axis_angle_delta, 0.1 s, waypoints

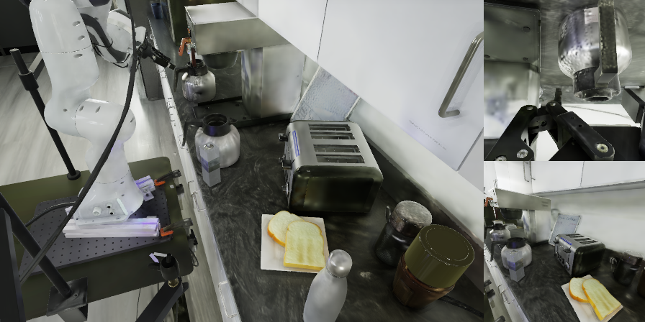R 277 531 199, 77 12 -63, -14 99 2, 73. Camera 178 -796 737, 23 72 -65, 95 -31 0

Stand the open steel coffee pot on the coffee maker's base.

position: -1.0 -10.5 3.3; rotation: -0.35 -0.54 -0.77 3.4; gripper: 7.3
